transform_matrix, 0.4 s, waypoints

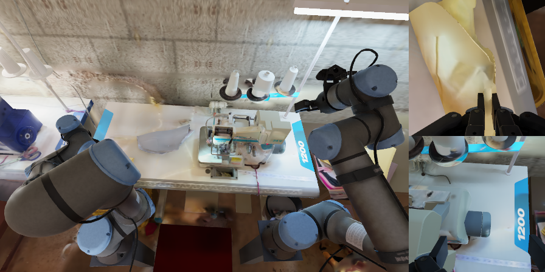R 372 -409 427, 48 0 -88, 1 -100 1, 87. L 346 476 77, -1 0 -100, -93 37 0, 9. Camera -145 7 1018, 56 -4 -82, -3 -100 3
right matrix: 0.878 0.011 0.478 0.372 0.013 -1.000 0.000 -0.409 0.478 0.006 -0.878 0.427; gripper: 0.087
left matrix: -0.371 -0.929 -0.005 0.346 -0.929 0.371 -0.001 0.476 0.003 0.004 -1.000 0.077; gripper: 0.009

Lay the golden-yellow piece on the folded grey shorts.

left matrix: -0.371 -0.929 -0.004 0.351 -0.929 0.371 0.001 0.475 0.000 0.004 -1.000 0.086; gripper: 0.000
